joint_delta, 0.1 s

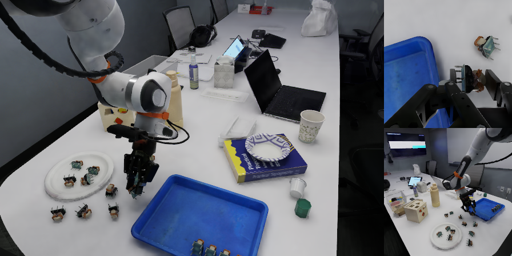R joints -3 44 2 -108 -2 113 21, 430 -7 73, -63 1 -77, 28 93 -22, 41. Camera 20 -385 641, 76 34 -56, 38 -92 -4

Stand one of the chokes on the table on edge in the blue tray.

R582423429406397563675459
